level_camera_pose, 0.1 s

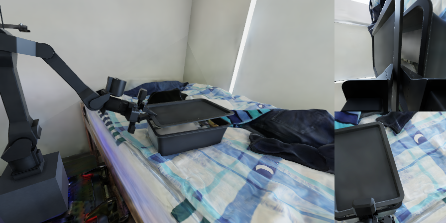R -44 248 530, 93 32 18, -29 94 -16, 6. Camera 376, 2 39 92, 100 -6 0
R489562382593532518471594484006

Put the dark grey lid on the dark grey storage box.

R489563382591537517466592481000
